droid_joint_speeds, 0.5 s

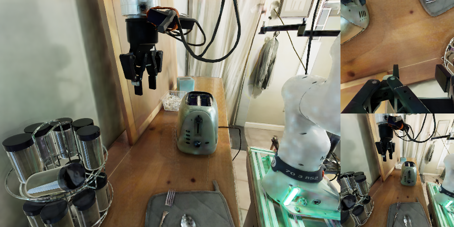R joints 15 -16 0 -123 0 107 28, 453 122 285, 2 1 -100, 21 98 2, 56. Camera 247 516 416, 29 -85 -43, -95 -32 -2

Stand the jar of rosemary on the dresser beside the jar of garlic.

[0.17, 0.45, 0.19, 0.52, -0.01, -0.06, 0.15, 0.36]
